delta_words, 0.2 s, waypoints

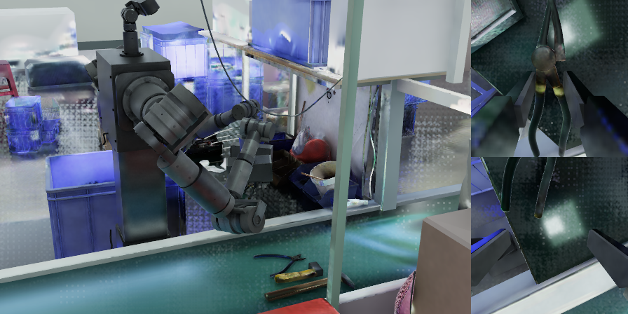R 57 786 1778, 9 93 36, 100 -9 -2, 70. L 58 811 1920, -1 100 -1, 97 1 -22, 24. Camera 871, 0 34 94, 100 0 0

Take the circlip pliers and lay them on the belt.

R left 13 up 6 away 44 tipaway 1 cw 8 tipleft 3 open 1 L left 1 up 1 near 5 tipnear 1 close 24
